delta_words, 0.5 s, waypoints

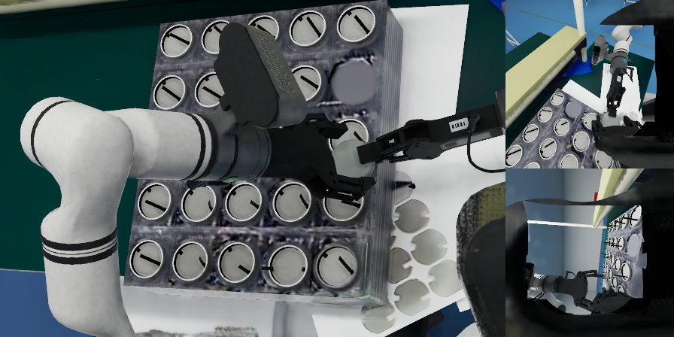R -201 766 265, -99 0 -14, -2 99 11, 9. L -220 749 259, 40 90 18, 40 0 -92, 61. Camera 902, -38 87 30, 92 40 0

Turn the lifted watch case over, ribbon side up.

R right 1 near 1 tipaway 59 tipleft 8 close 9 L left 9 up 21 near 5 tipaway 0 open 1
